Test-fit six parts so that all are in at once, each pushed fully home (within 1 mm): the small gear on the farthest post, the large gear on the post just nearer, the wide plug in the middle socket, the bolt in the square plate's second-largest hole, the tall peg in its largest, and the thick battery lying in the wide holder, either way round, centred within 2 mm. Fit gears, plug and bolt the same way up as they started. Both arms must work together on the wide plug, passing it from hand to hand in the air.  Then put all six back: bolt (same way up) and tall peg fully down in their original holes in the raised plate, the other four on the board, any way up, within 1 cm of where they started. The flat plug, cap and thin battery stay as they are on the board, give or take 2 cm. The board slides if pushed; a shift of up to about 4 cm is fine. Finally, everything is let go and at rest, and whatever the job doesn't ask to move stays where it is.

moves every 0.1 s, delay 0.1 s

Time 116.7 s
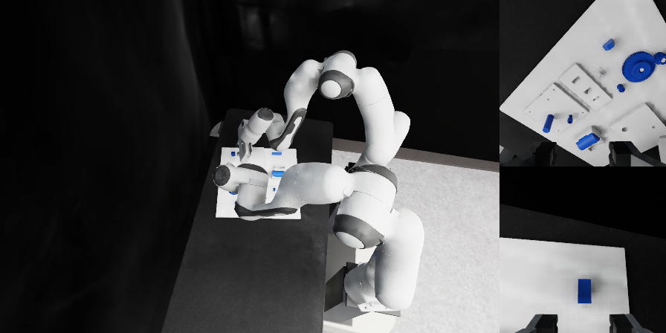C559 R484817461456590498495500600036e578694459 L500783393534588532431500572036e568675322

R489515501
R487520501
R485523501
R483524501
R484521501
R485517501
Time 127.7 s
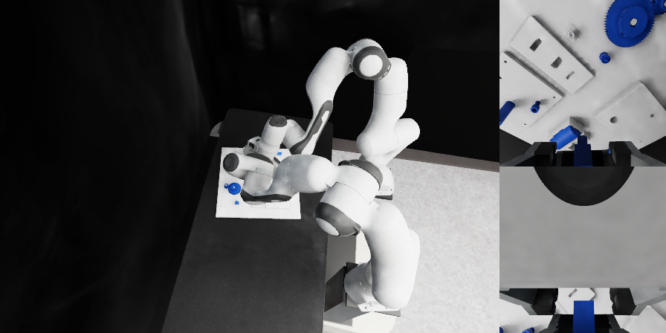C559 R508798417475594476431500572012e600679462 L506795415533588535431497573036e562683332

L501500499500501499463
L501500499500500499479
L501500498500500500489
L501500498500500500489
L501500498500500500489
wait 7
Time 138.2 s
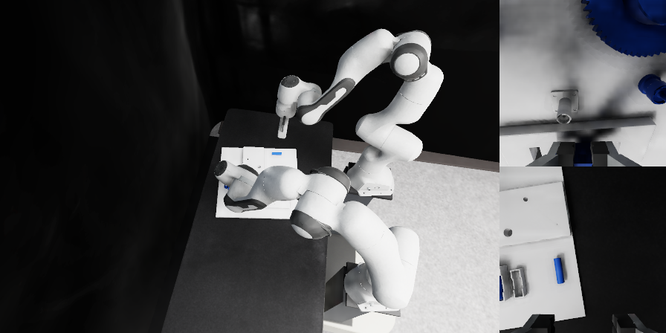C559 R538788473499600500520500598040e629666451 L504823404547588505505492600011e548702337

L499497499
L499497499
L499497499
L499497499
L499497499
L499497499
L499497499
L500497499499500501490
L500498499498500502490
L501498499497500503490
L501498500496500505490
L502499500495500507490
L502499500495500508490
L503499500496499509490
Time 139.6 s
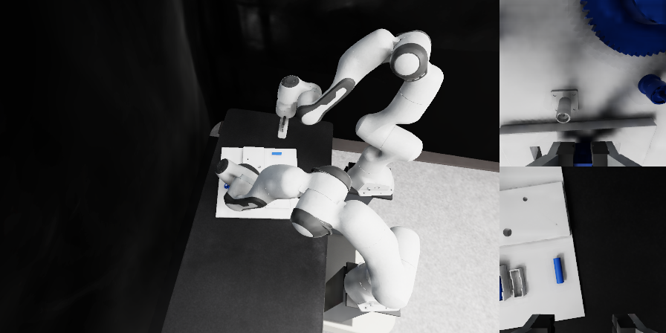C559 R538788473499600500520500598040e629666451 L504823404545589501506496600011e548702338

L503500500497499510490
L504500500498499510490
L504500500499499509490
L503500500500499507490
L503500500500499505490
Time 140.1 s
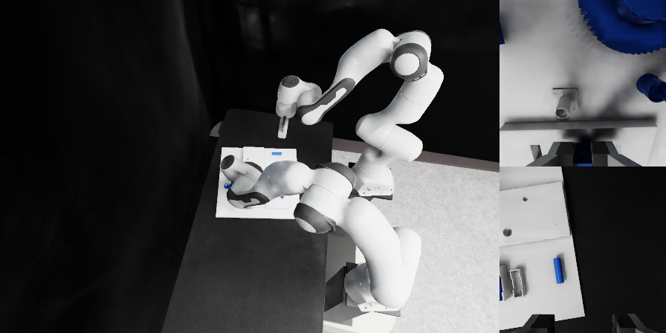C559 R538788473499600500520500598040e629666451 L504823404538592498506499600011e551700340

L503500500500499504490
L503500500500499503490
L503500500500499503490
L503500500
L503500500
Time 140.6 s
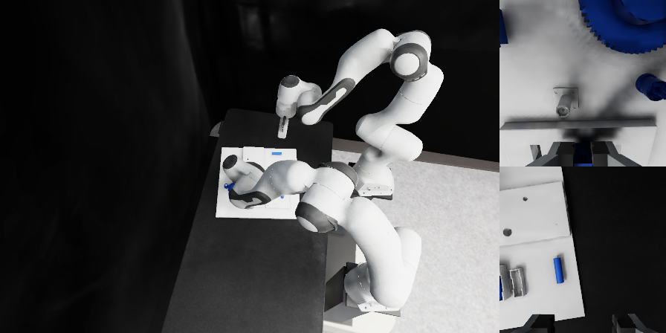C559 R539788473499600500520500598040e629666451 L504823404534594499506499600011e552699340

L503500500
L503500500
L503500500
L503500500
L503500500
L503500500
L503500500
L503500500
L501499500500500499516
L500498500500500499516
L499497500500500499515
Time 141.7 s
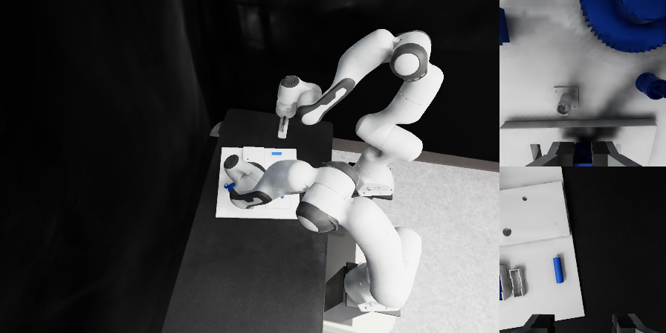C559 R539788473500600500520500598040e629665451 L505823404533594499505499600019e552698340

L499495500
L498490501
L499484501
L499471500
L499459500
L501451492501500500500
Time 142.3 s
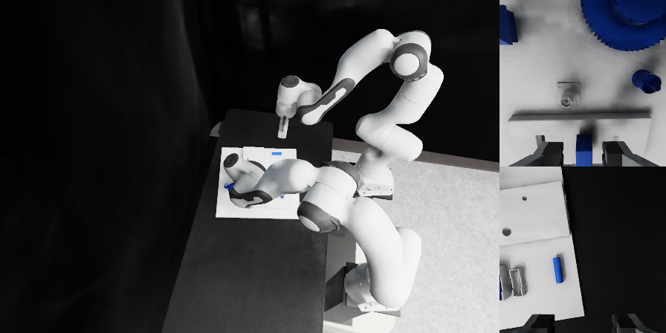C559 R539788473500600500520500598040e629665451 L504818404534594498506500600027e554695338

L503448485501500501500
R499501495500499500487 L507451467501501504500
R498503491500499500487 L510455451502502506500
R496508478500497500500 L513460432502504508500
R493512466500495500507 L515464420503506511500
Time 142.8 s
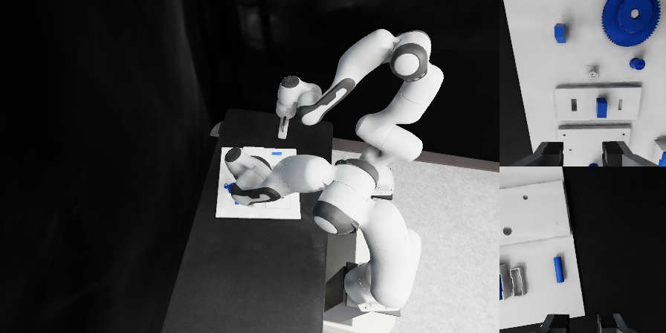C559 R539789472500600500519500598023e628665451 L505803396529596497506501600027e562684332

R489518448500493500500 L516465413503507512500
R487523437500491500500 L518466412503507513500
R486527428500490500500 L519466415503507514500
R485528424501490499500 L518466419504508514500
R484528423502490500500 L517469428503507513500
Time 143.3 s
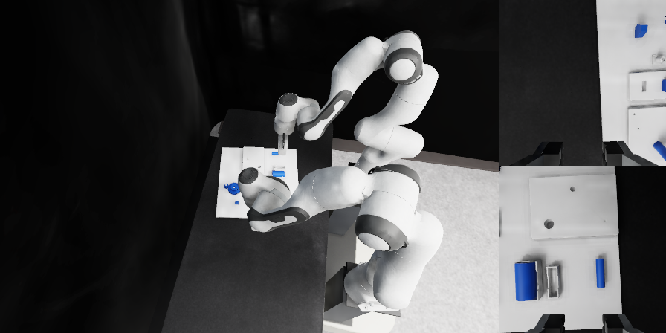C559 R535796452499600499507501600026e620665447 L509792365515599497512501599027e581668317

R483528421501490500500 L514472436503507511500
R484528422500489500500e455517508 L511477449502506510500
R485529424499489499500e453521515 L507481459502506509500
R487529433496491498500 L503486472501505507500
R488530445494493497500 L501490481501504505500
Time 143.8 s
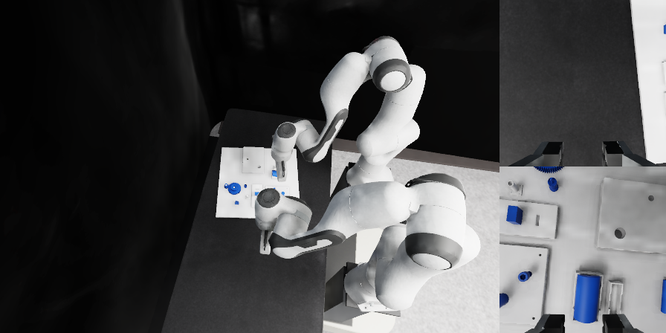C559 R530803425496600505493494600026e607667441 L515783343504600499516500599027e599662307

R490530460493495496500 L498494490501504503500
R492531469493497496500 L496496495501503502500
R494533477494498496500 L494497497501503502500
R495535481495498496500 L493497498501503502500
R497533485495499496500 L493497498501503502500
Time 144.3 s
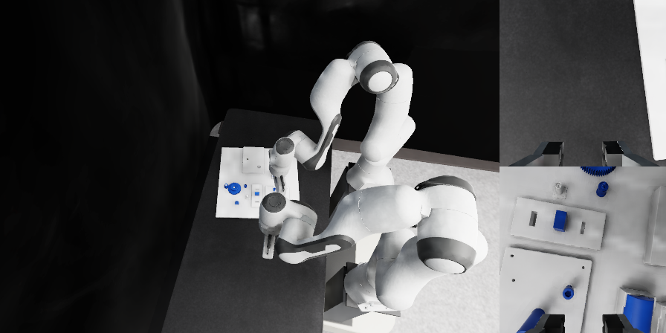C559 R527809413496600504487496599026e597672444 L516782340501600499517500598027e604661305

R498530488495500496500 L493497498501503501500
R498525491496500496500 L495498498
R498520492496500496500 L496498499
R499516493497500496500 L497498501
R499515493497500497500 L498498502
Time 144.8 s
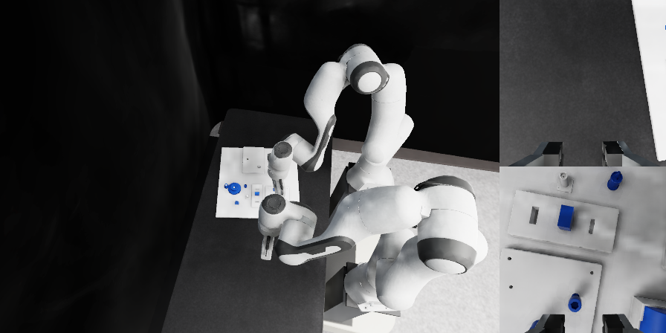C559 R527814411497600502486498599026e592676447 L515782338500600500520500598027e604661305

R500514493498500497500 L498498503
R500514493498500497500 L499499503
R500514493497500497500 L500499503
R501512494498500497500 L500500502
R501509497
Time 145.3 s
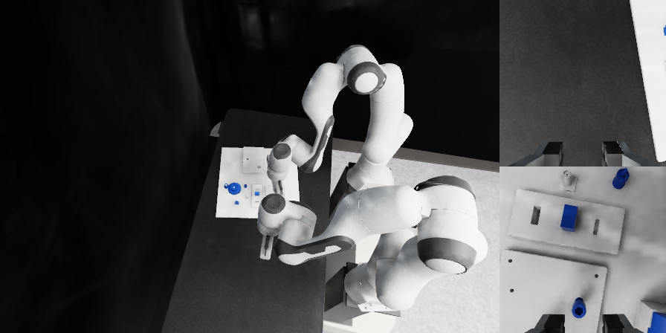C559 R527816410498600500486499599026e590677447 L514781339500600500520500598027e604661305

R501505499
hold
R500497501
R500496501
R501496501
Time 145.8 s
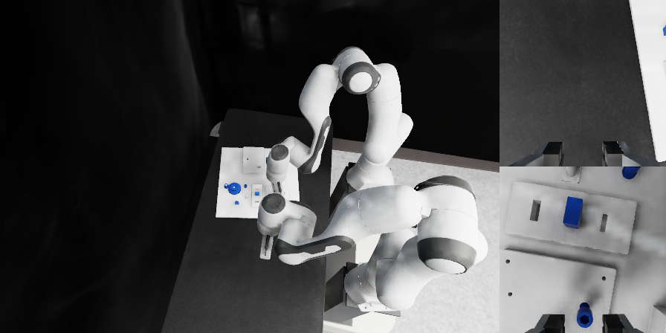C559 R527819409500600499486501599026e587680450 L514781339500600500520500598027e604661305

R501496501
R501496501
R501496501
R501496501
R501496502
R501496502
R501497502
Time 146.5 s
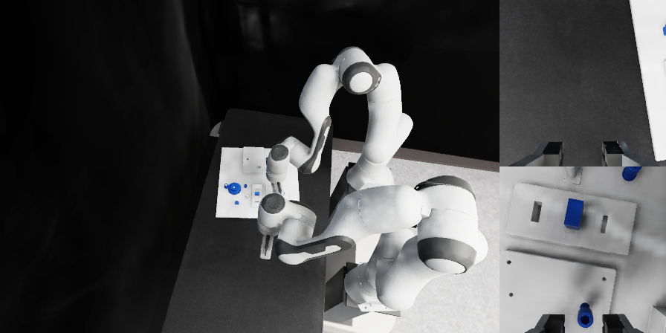C559 R526818409500600499486501599026e588680449 L515781339500600500520500598027e604661305

R502498501
R503500501
R504501500
R504501500
R503501500
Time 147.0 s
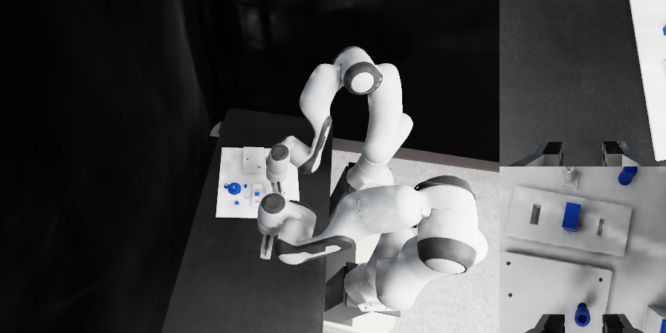C559 R526818409499600500486500599026e588679449 L515781339500600500520500598027e604661305

hold
hold
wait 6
R501505500
R501509500
R501514500
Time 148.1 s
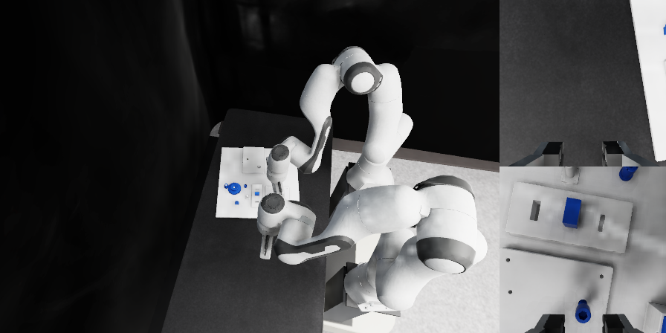C559 R527818410500600500486500599026e588679448 L514781339501600500520500598027e604661305

R500518498
R499518496
R498518493
R498516492
R497514492
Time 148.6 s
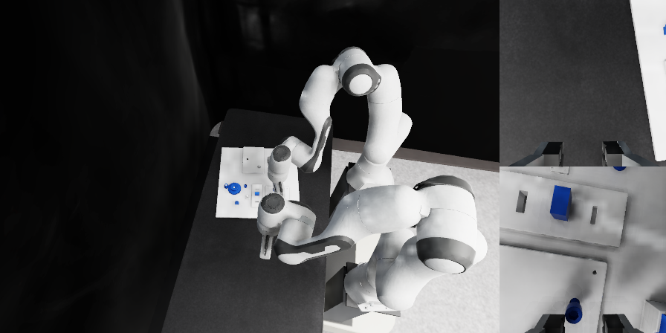C559 R528820411499600502487498599026e587680448 L514781339501600500520500598027e604661305

R496513493497499499500
R496513493
R496512493
R495512493
R495512494
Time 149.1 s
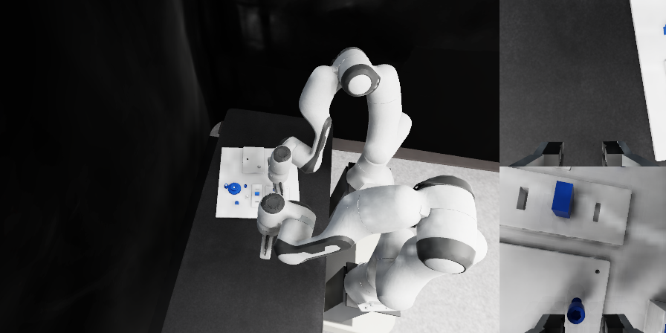C559 R528821411499600501487498599026e586680448 L514781339501600500520500598027e604661305

R495510495
R496507496
R497503498
R498499499501500500474
R499497501501500500474
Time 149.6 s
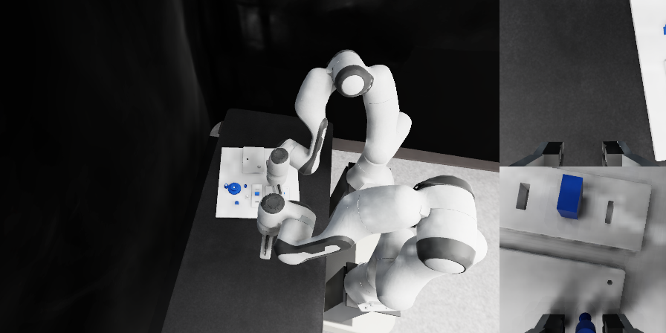C559 R527824409500600498487502599019e583684450 L514781339501600500520500598027e604661305

R500496502502500500489
R501496502502500500489
R501496501502500500489
R501498502
R501500501
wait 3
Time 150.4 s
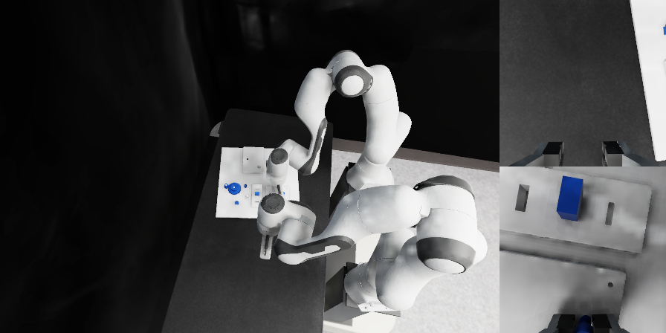C559 R527825409500600499487501599012e583684450 L514781339501600500520500598027e604661305

hold
hold
hold
hold
hold
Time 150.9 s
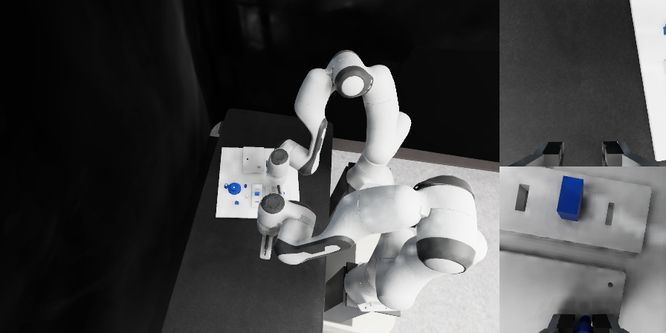C559 R527825409500600500487500599012e583684450 L514781339501600500520500598027e604661305

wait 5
R501497501
R501493501
R501486501
R501479501
R498468506
R495460511498502500490
R485463527498505499490
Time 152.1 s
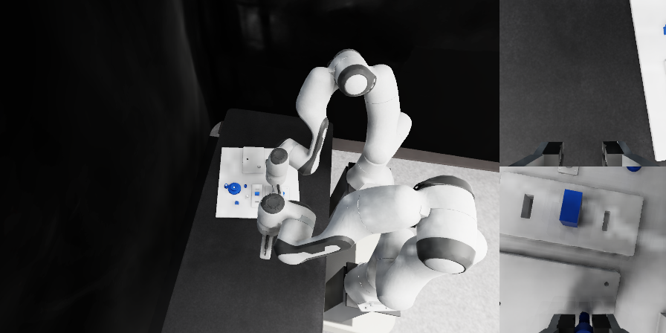C559 R526821409500600501487499599011e585682449 L514781339501600500520500598027e604661305

R478471543499508498490
R468483558499512496490
R458491566497514495490
R451496566496515495490
R449501562494515495490
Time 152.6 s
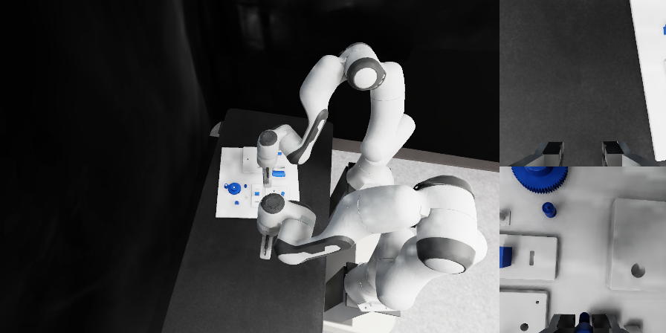C559 R514810432502600506502494600011e591679453 L514781339501600500520500598027e604661305

R453508552492513495490
R457512543491512496490
R465516532491509496490
R471518524491507497490
R477522515491505497490
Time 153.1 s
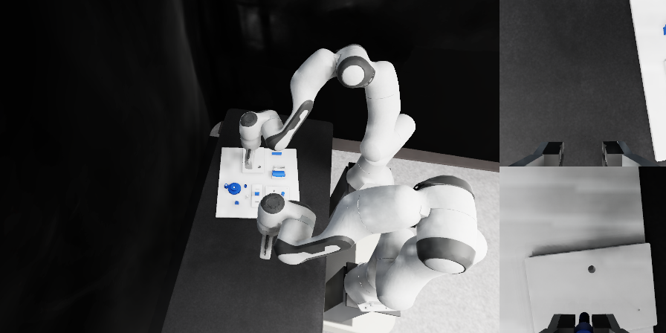C559 R501810450506600506516493598011e588685460 L514781339500600500520500598027e604661305

R482524509492504498490
R487524503492502498490
R490522499493501499490
R492516497494500499490
R493511496495500500490
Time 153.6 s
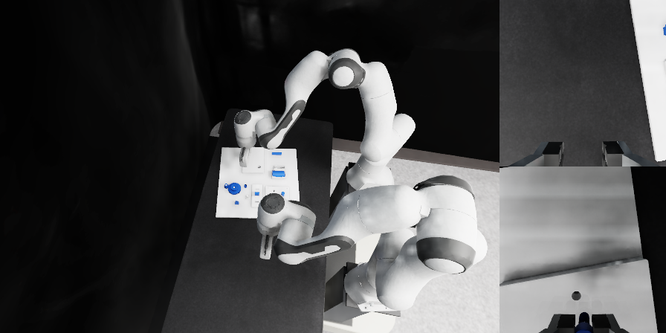C559 R498817454508600503521496598011e584691464 L514781339500600500520500598027e604661305

R493507497495500500490
R493505498495500500490
R493505498495500500490
R494505498495500500490
R495505498495500500490
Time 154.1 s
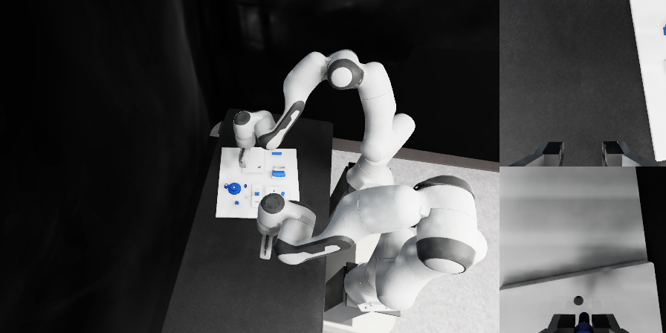C559 R497818454508600502521496598011e583692465 L514781339500600500520500598027e604661305

R497505498496500500490
R498503498497500500490
hold
hold
R500498500
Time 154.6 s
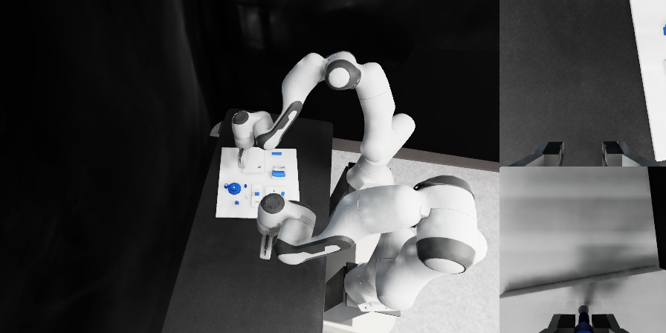C559 R496819453508600498521500598011e582694466 L514781339500600500520500598027e604661305

R501497500
R501498500
R501498500
R501498500
R501498500
R501498500
R501498500
R502500501500500502490
R502503501499500503490
R503505501
R506508500
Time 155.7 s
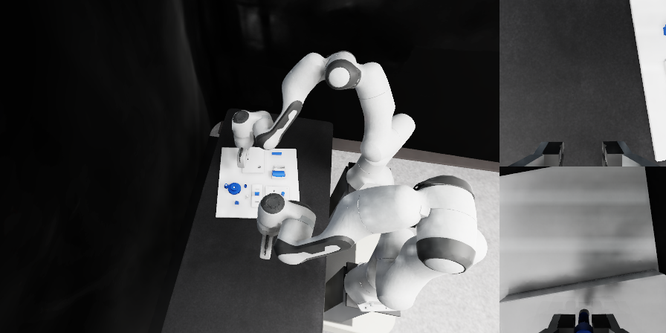C559 R494819454506600497521501598011e583694466 L514781339500600500520500598027e604661305

R506509499
R505510499
R504510499
R503511500
R503511500
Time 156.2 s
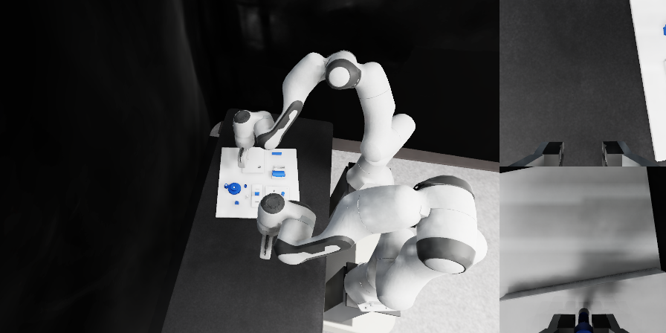C559 R495820454506600497521502598011e583695467 L514781339500600500520500598027e604661305

R503510500
R502509500
R502508500
R501508500
R501508500
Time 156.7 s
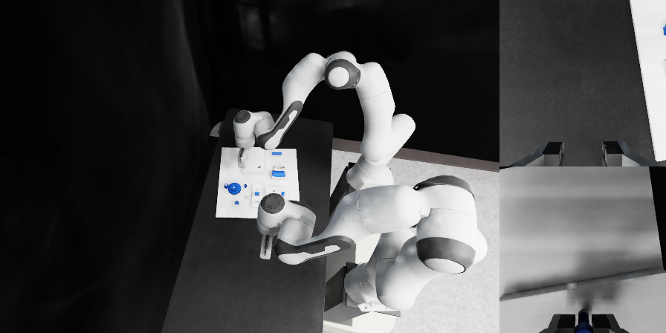C559 R496821454506600496522503598011e583695467 L514781339500600500520500598027e604661305

R499506500
R499504501
R498504500
R497503500
R497503500
R497503500
R498503500
R499503500
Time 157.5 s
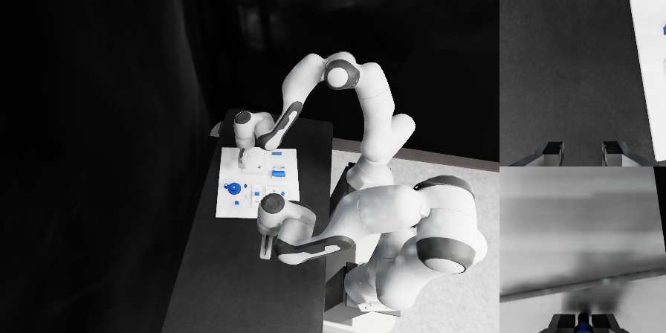C559 R496822454505600496521503598011e582696467 L514781339501600500520500598027e604661305

R499504500502500501490
R500505500502500503490
R500505500502501505490
R501505500501501506490
R501505500501502506490
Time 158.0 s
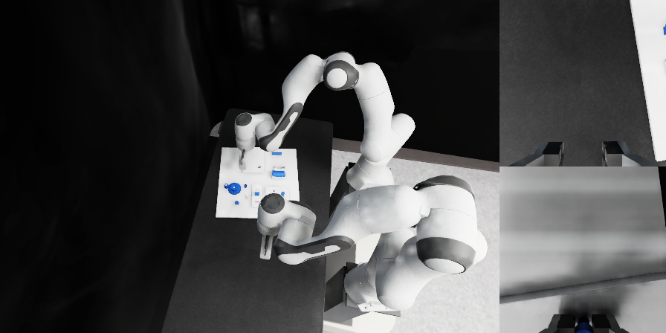C559 R496823453503600498519501598011e582696467 L514781339501600500520500598027e604661305

R501505500501502507490
R501505500501502505490
R501504500501502503490
R501503500
R501503500
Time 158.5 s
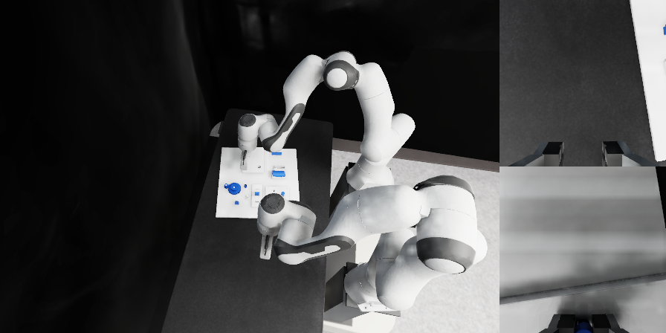C559 R496824453498600498519502598011e582696467 L514781339500600500520500598027e604661305

R501503500
R501503500
R501503500
R501503500
R501503500
R501503500
R501503500
R501503500
R501503500
R501503500
R501503500
R500500500501502501517
R500498500501502501517
R500497500501502501516
R500500500500500500500
R500500500
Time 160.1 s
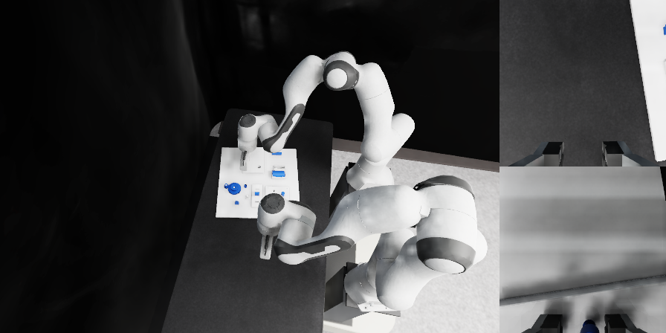C559 R495824453498600498519502598028e582696467 L514781339500600500520500598027e604661305

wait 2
R500499499
R500498499
R500497499
R500496499
R500491499
R500485499
R500476498
R501467498
R506465488500499499500
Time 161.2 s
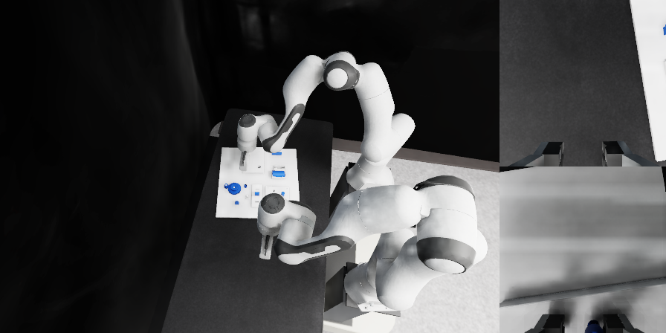C559 R495823452497600498518502598026e582695467 L514781339500600500520500598027e604661305

R511465476500498499500
R519472452501497498500
R526478434501495497500
R531484425502496497500
R532487422503496497500
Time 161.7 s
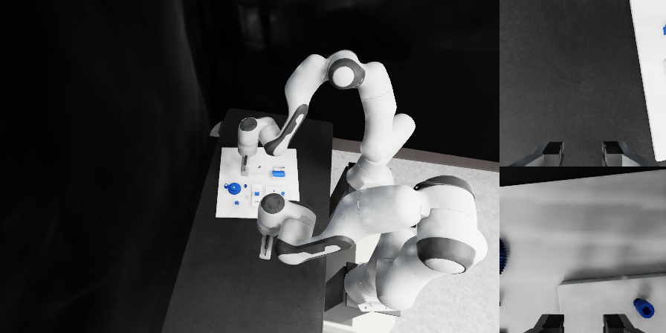C559 R496816437497600496512504599027e583691463 L514781339500600500520500598027e604661305

R529488430504496498500
R525488440504497499500
R521490455504498500500
R517492467503499500500
R514496479503500501500
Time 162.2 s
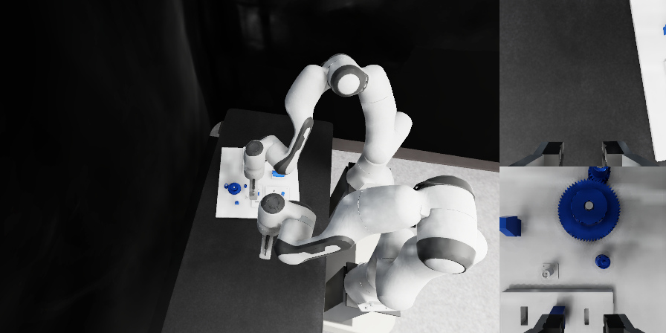C559 R503816409500600497504503600027e580688452 L514781339500600500520500598027e604661305

R512500486503500501500
R509503494503501501500
R507505500503501501500
R505504504503502501500
R503502505
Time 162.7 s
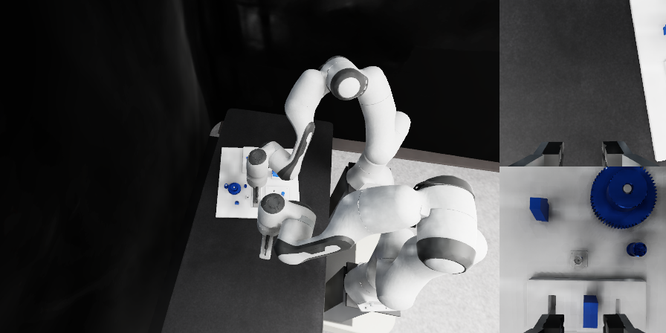C559 R506817403501600498502502600027e578688449 L514781339500600500520500598027e604661305

R503500504
R503499503
R503498502
R503498502
R503498502
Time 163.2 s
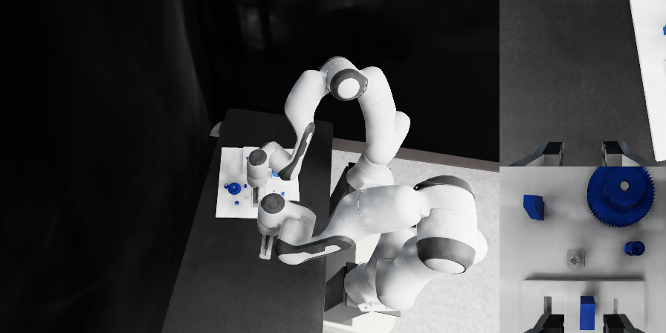C559 R506818404500600499503501600027e578688449 L514781339500600500520500598027e604661305

R502498502
R502498502
R501497502
R501497502
R500497502
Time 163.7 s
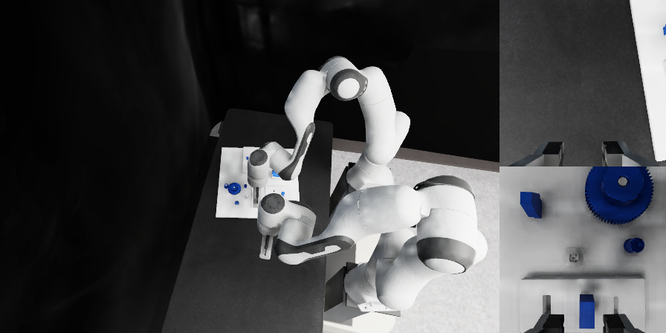C559 R507819404500600499505501600027e578688449 L514781339500600500520500598027e604661305

R500497502
R501497501
hold
hold
hold
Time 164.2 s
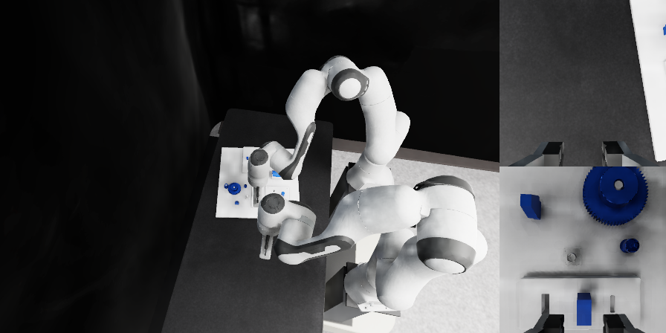C559 R507818404500600500504500600027e579687448 L514781339500600500520500598027e604661305

hold
hold
R499501500e499502502
R499501501e499501502
Re499501502
Re499501502
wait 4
R499506500
R500512500499501500500
R500517499
R500522497
R500523495
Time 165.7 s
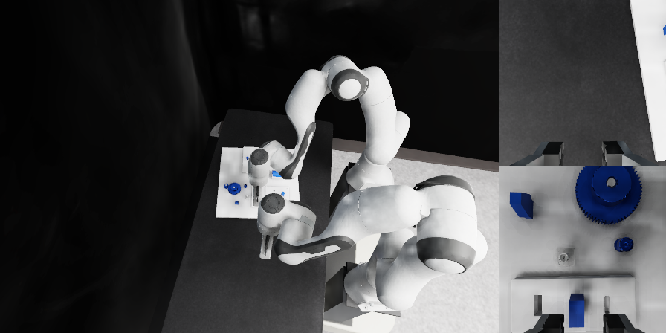C559 R507819406499600501505499600027e578687448 L514781339500600500520500598027e604661305

R499521494
R497516494
R495511495
R494508495
R493507495
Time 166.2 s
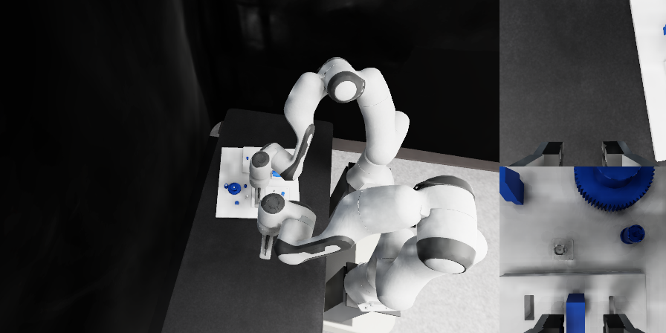C559 R509823406500600500505500600027e576689448 L514781339500600500520500598027e604661305

R493507495
R493507495
R494507496
R496506497
R497504498
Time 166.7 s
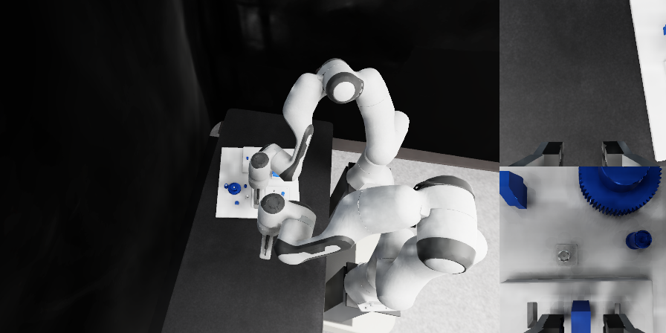C559 R507824405499600500505500600027e575690448 L514781339500600500520500598027e604661305

hold
R500499501500500500473
R500498501501500500473
R501498501501500500489
R501498500501500500489
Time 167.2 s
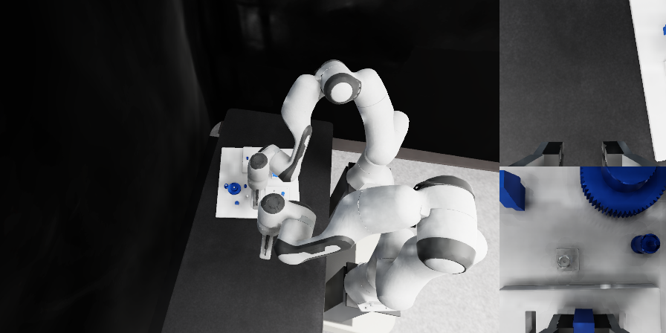C559 R506825404500600499505501600011e575692449 L514781339500600500520500598027e604661305

R501498500501500500489
R501498500
R501498500
R501498500
R501498500
R501498500
R501498500
R501498500
R501498500
R501498500
R501498500
R501498500
R501498500
R501498500
R501494500
R501491500
R501484500
R501477500
R498469507
R495461514
R485462533500499500490
R477466552500497501490
R472476571501496499490
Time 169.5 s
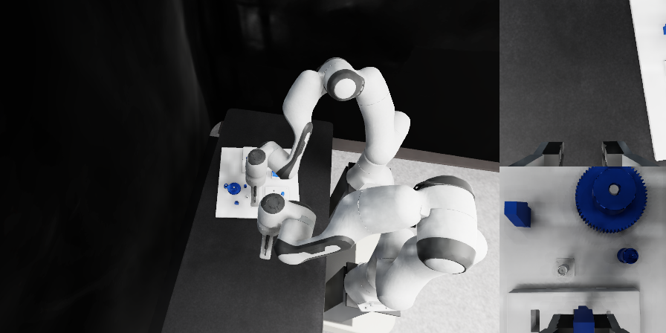C559 R503819408498600500505501600012e577690451 L514781339500600500520500598027e604661305

R470485579500496498490
R469491580499496497490
R466496577497495497490
R467501568496496496490
R468503560495496496490
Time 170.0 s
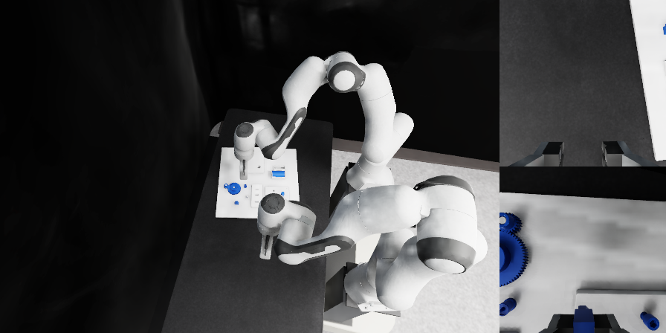C559 R490813439497600504500496600012e581691460 L514781339500600500520500598027e604661305

R472506548495497497490
R475507539495497497490
R482510527495497497490
R486511520495497497490
R491515511496498498490
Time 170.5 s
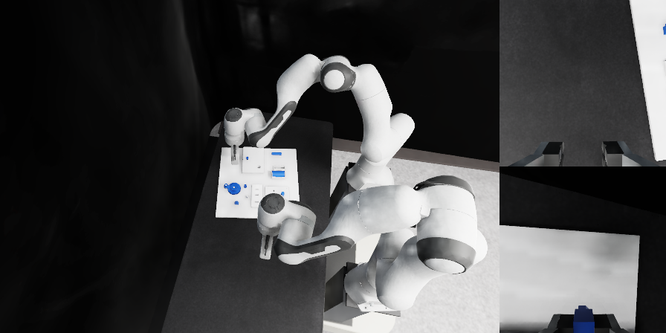C559 R480817459498600503497496600012e579700468 L514781339500600500520500598027e604661305

R494517506496498498490
R496516502497498498490
R496513499497498499490
R496507498498498499490
R496502498
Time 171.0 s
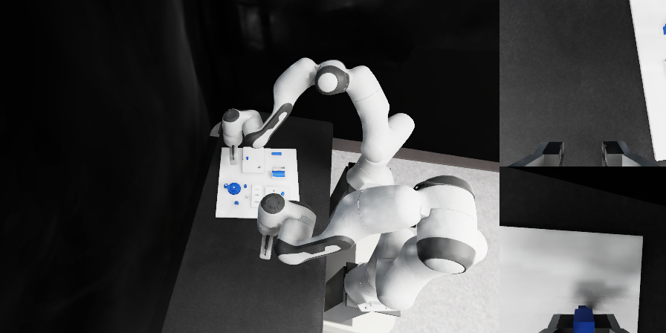C559 R479824462500600501497499600012e576706470 L514781339500600500520500598027e604661305

R496499499
R497498500
R497498500
R497498500
R497498500
R498498499
R498498499
